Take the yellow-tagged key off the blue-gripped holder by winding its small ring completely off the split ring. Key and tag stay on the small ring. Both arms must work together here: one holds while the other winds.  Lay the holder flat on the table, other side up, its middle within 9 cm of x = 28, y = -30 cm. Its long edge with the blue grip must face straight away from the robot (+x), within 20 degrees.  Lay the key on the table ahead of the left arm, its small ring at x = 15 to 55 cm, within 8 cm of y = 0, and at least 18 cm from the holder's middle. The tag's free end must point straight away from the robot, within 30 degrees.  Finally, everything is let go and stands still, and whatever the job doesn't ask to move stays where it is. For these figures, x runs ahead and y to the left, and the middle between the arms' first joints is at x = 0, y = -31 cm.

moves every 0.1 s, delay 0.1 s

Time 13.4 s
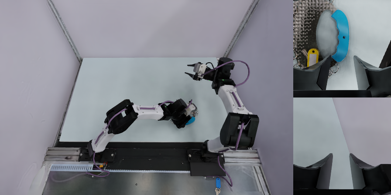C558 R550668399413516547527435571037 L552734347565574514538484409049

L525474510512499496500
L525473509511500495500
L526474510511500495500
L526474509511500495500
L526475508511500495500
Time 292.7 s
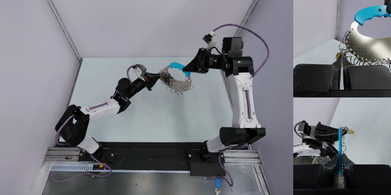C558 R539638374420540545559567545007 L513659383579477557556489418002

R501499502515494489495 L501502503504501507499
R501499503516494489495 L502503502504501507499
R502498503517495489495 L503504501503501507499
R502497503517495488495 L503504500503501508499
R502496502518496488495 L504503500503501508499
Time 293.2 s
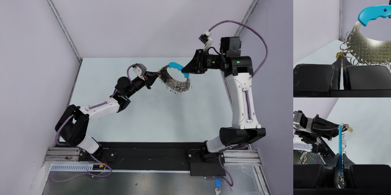C558 R537638373419540543559556558007 L511658385579477557558494419002

R502495502519496488495 L504502500504501507499
R503494501519496488495 L504501499504500507499
R503495502519496488495 L504501498504500507499
R502495502519496488495 L504502499503500507499
R501493504516497492495 L507505495501503507500
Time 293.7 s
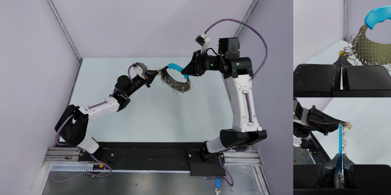C558 R537639371421544544560539570007 L509656388576476561563501422000

R501489507515497495495 L513512489499507507500
R501489509512499498495 L516518486497509508500
R501490510510499499495 L517519485497509508500
R500490510509500499495 L517519485497510508500
R500489510509500500495 L517517485497510507500
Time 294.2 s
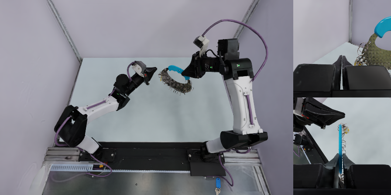C558 R537640370423545544560532573007 L508653390573475563566504425000

R500489510508500500495 L515514487497509505500
R499488509508500500495 L512510489498507503500
R499489508507500501495 L509505492499505502500
R499491506506500501495 L505503495500503501500
R500492504504500501495 L501501499
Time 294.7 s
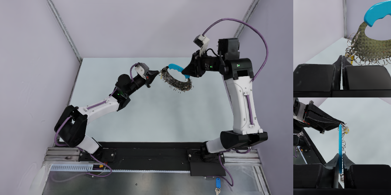C558 R537639371423544546560527575007 L511657387579481559561505421000

R500495502
R500497500
hold
hold
hold
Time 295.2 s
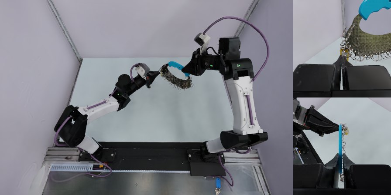C558 R537637373423542548560525576007 L511658386579482558560506420000

R499501498
R499501498
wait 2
L499502500497503498514
L499503498494507497510
R499502499498500498495 L498506497492511495509
R498503499498501496495 L497507497490513495500
R497504499497501494495 L497509498489514494500
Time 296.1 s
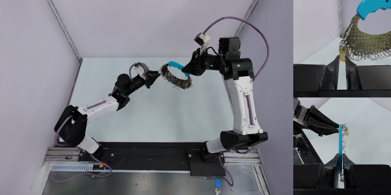C558 R537636372423542548560524576007 L511658385582481554555502417011

R497508501496502493495 L499513496487516495500
R499513504495503492495 L500515496486516495500
R500516505495504491495 L500516496486517496500
R500516505495504490495 L500514496486516496500
R500514505496504490495 L500513495487516495500
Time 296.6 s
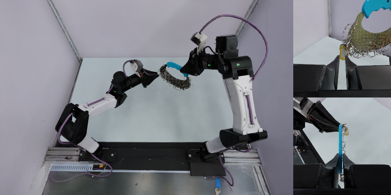C558 R534636371425546547561522576007 L510660385588482543542489410011

R501513505496504490495 L500511496487516495500
R502514506496504490495 L500509497487516495500
R503513505496503492495 L499506498490512496500
R504512505497503494495 L500503499493508497500
R504511505497502495495 L500501498496505498500
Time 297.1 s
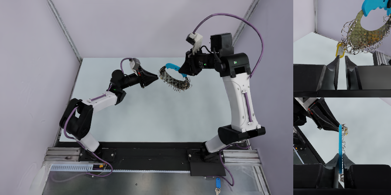C558 R533637371429552548564520574007 L510663383593482531526477406010

R504509505498502496495 L500501501497502499500
R503509505499501496495 L499503503497501500500
R502508505499501497495 L499504504497500500500
R501506503 L499505504497500500500
R500504501 L499504504
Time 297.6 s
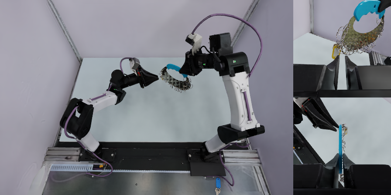C558 R534638372432555548566518573007 L510662382594481527522474406010

R500503501 L499503503
R500502500
R499502500
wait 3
R503505500498500507495 L499499501501501501500
R506509500497501513495 L498498502501502501500
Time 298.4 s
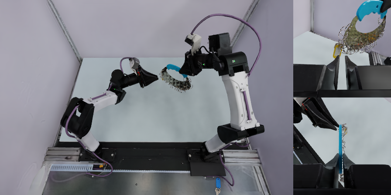C558 R534640372432556548566518572007 L510663383594481528522472406010

R508510500497501520495 L497498504502504502500
R509498500501502525495 L497501504501504502500
R504488500505501528495 L498504503501505503500
R500484500507499529495 L499505502500505503500
R498486500506498530495 L499504502500506503500
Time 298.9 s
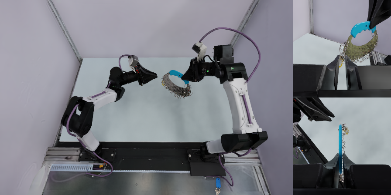C558 R539651372426549546566538565007 L508661385595481524519476405010

R499488500505498529495 L498503502500505503500
R499489500505498529495 L498504502500505504500
R499488499505498528495 L498505502499505504500
R498487498505498528495 L499506501499504503500
R499486497505498528495 L500508500498503503500
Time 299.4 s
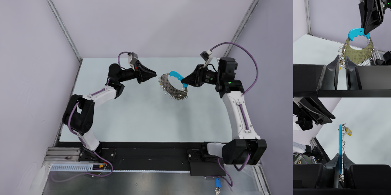C558 R540658373417526549554558561007 L507660386597482518514479403010

R499481497507498521495 L500510499497502503500
R499480497507498519495 L501508499498501502500
R500478497508499516495 L501507500
R501484496506499516495 L500506501
R502485496505500512495 L500506501
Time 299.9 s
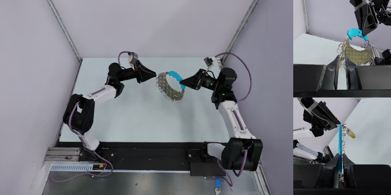C558 R539660373413506549538570560007 L507660386597483516512478403010

R502485497505501511495 L500504501
R502487498505501511495 L500503501
R503494499503502512495
R503496500501502512495
R504493502502502510495
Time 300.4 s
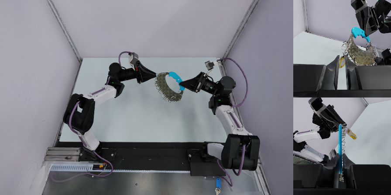C558 R538661371412494548528574561007 L507662386597484516512477403010

R504488502503503507495
R504487503503504504495
R505488503503504503495
R505491504502504503495
R505491504502504503495
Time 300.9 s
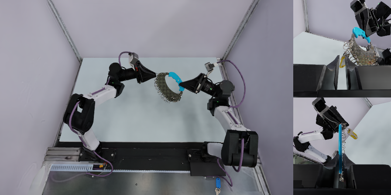C558 R538661370412489547524575561007 L507662386597484516512477403010

R505493504501504502495
R505496505500504501495
R503498504500503501495
R502498502
hold
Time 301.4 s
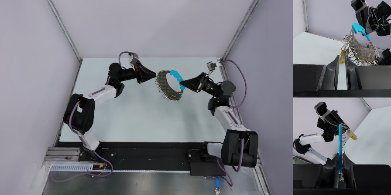C558 R539659371414487549524575562007 L507662386597484516512477403010

hold
hold
hold
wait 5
R499497498493501500495 L500502499502501502525
R499494496486501500495 L501504498503501504525
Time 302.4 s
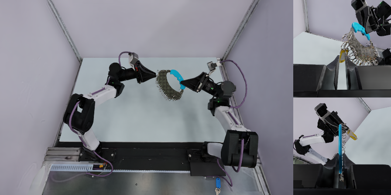C558 R539658371414487550524575561007 L507662386597484516512478403013

R499490496480502500495 L501506498505502506519
R499487497478503500495 L501507496505503507500
R499489500475503500495 L501506495506504507500
R498494500472503500495 L501503494507504507500
R497496500471502501495 L501500494508504507500
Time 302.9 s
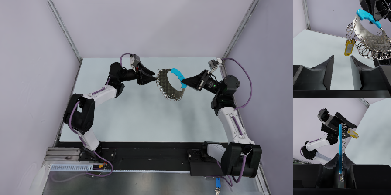C558 R540653370416496554525586545007 L507666386598489515513483402035

R497496498471502501495 L502498494508504507500
R496496497472501500495 L502494493509505507500
R496495496472501500495 L502492493509505507500
R495495496472500500495 L502491491509505506500
R494497496472499501495 L502491490509505506500
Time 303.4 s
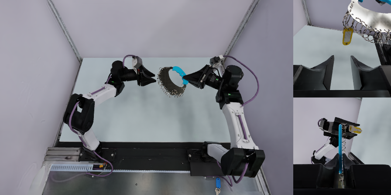C558 R541648371420512559526595516007 L507670387599497513512490401035

R493502495478498501495 L502489489508505504500
R493501494479497501495 L502484489507505502500
R492499494480497502495 L503481489506505500500
R492494495482496502495 L503479489505504499500
R492492495483496502495 L503478489504504499500
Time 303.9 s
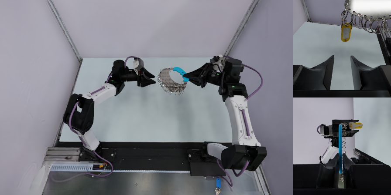C558 R541648372423525558526596493007 L507673387599502511511494401035

R492493494481497503495 L503477489504504499500
R491493493482497503495 L502479491504503499500
R491495492486496503495 L501485493503502499500
R491497492490495503495 L501495495
R491498492493495503495 L502504498
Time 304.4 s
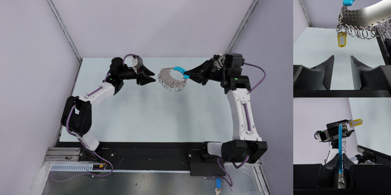C558 R541645373424534555526594477007 L507667385600501510510499400035

R491497493495495503495 L502506500
R491495494497494503495 L501506502
R491494494498494503495 L501505502
R492494495499494503495 L500505502
R494495494499495503495 L500505502
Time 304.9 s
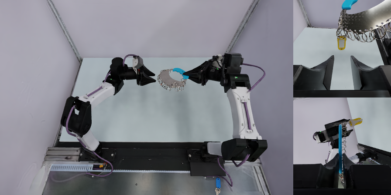C558 R540646372424537553526592472007 L507666384600501508508499400035

R496496495500496503495 L500505502
R497497496500497502495 L500504502
R499498498 L500504502
L500504502
L500504502
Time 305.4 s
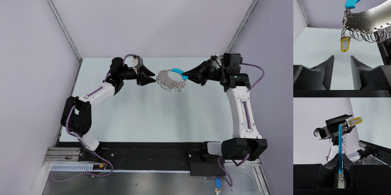C558 R539645371421536549524593472007 L507666384600501508508499400035

L500503502
hold
hold
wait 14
R500500500511496493495
R500500500522491486495
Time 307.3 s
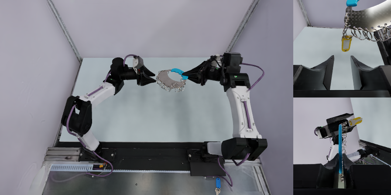C558 R539644370420535549524593473007 L507667385600501508508498400035

R500500501532487480495
R500502501537485477495
R500504500539484475495
R501506501539484474495
R502505501540484474495
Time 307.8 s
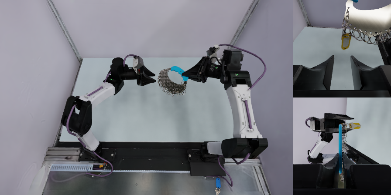C558 R539643370420534549545588512007 L507667385600501508508498400035

R502505502540484474495
R502505502540484474495
R502504502541484473495
R503502502542484473495
R503501502543484473495
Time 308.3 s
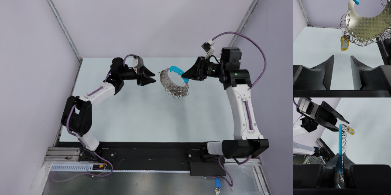C558 R538644370420535548559557557007 L507667385600501508508498400035

R504499501543484474495
R503497499544484474495
R504496499544484474495
R503498499544484474495
R504501501543484473495
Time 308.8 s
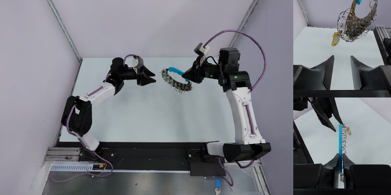C558 R538644370420535548553506584007 L507667385600501508508498400035

R504505503542485473495
R504506504542485473495
R504506505543485473495
R503502506544484473495
R503499506545484474495
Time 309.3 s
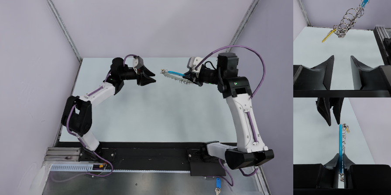C558 R538645369420537548529454584007 L507667385600501508508498400035

R502497507535488481495
R502498507524493487495
R502497507515497493495
R501499507510499496495
R501499506507500498495
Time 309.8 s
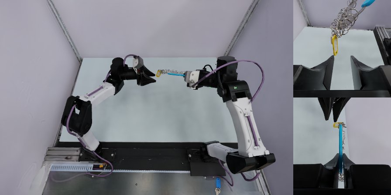C558 R539645369420537548509429570007 L507667385600501508508498400035

R501500505506501498495
R501500504504501499495
R501498502503501499495
R501498501
hold
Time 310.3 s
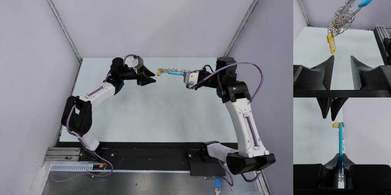C558 R539645370421536550507424565007 L507667385600501508508498400035

hold
hold
hold
hold
hold
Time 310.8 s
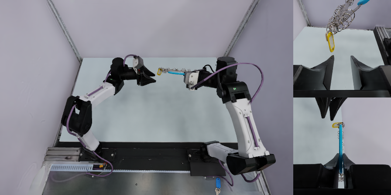C558 R539644370421535550507424564007 L507667385600501508508498400035

hold
hold
hold
hold
hold
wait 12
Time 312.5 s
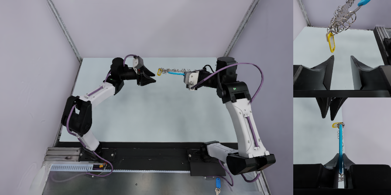C558 R539645370421536550507424565007 L507667385600501508508498400035

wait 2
L500498504500500500491
L499497509500500500491
L500495513500500500492
L502492516
L504487517
L506485515
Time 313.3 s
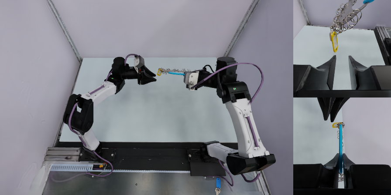C558 R539645370421536550507424565007 L508669387600502508508497400026

L508488511
L509491508
L510493505
L511492505
L512491503
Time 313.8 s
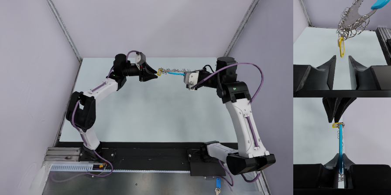C558 R539645370421536550507424565007 L510667391600502508508497400026

L513491503
L510491503
L507492504
L504492504
L503491504
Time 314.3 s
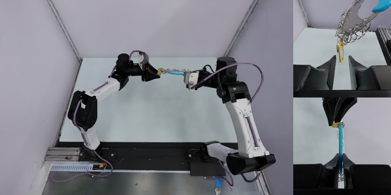C558 R539645370421536550507424565007 L513667390600502508508497400026

L503491503
L503491503
L502492502
L502496501
hold
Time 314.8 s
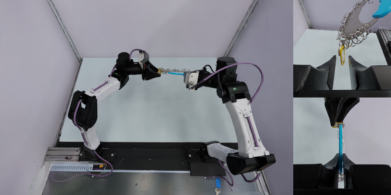C558 R539645370421536550507424565007 L514665391600501508508498400026

hold
hold
hold
hold
hold
L499499500501500500474
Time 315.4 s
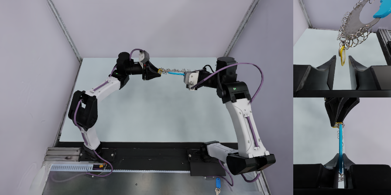C558 R539645370421536550507424565007 L514665391600501508508498400026

L499499500501500500474
L500499500500500500483
hold
hold
hold
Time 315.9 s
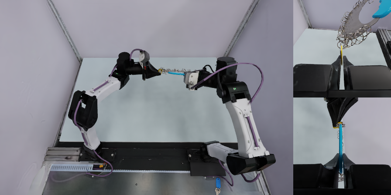C558 R539645370421536550507424565007 L514665391600502508508497400003

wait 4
R498499499494503504495 L499500500
R497498498488507506495 L499502499501499502497
R497497498483511509495 L499503498501498503497
R496496498480513510495 L499503497501498504497
R497494497478514511495 L498501497501497504497
